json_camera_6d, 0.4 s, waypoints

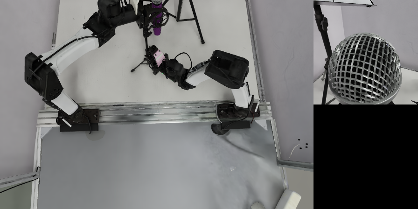R -42 -242 955, -72 -61 32, -68 72 -16, 16. L 0 -368 730, 90 -36 23, 41 88 -24, 40. Camera 990, 0 -22 -98
{"right": {"position": [-0.042, -0.242, 0.955], "rotation": [0.134, 0.331, 0.934, -0.679, 0.717, -0.156], "gripper": 0.016}, "left": {"position": [0.000, -0.368, 0.730], "rotation": [0.113, -0.312, -0.943, 0.415, 0.878, -0.240], "gripper": 0.040}}

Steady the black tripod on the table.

{"right": {"position": [-0.042, -0.240, 0.957], "rotation": [0.141, 0.338, 0.931, -0.676, 0.720, -0.159], "gripper": 0.000}, "left": {"position": [-0.006, -0.363, 0.710], "rotation": [0.051, -0.191, -0.980, 0.407, 0.900, -0.154], "gripper": 0.030}}
